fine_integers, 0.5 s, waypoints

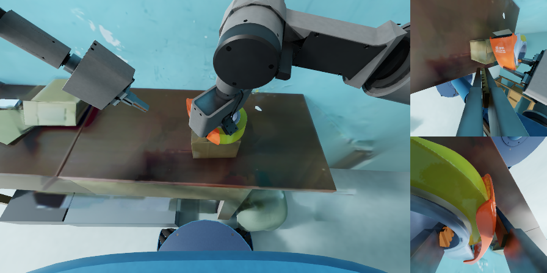R 417 -19 169, 14 14 -98, -68 73 1, 38. L 453 154 212, -1 -64 -77, -2 -77 64, 0. Base. Head 0 57. Camera 148 0 545, 54 0 -84, 0 -100 0
41679,-1904,16855,-10756,27515,1182,3770,45301,15376,21244,24428,-269,4,0,0,0,0,3,9993

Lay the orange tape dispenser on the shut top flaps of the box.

41703,-1876,16067,-10756,27515,1182,0,45314,15354,21237,24427,-260,6,0,0,0,5,0,10011
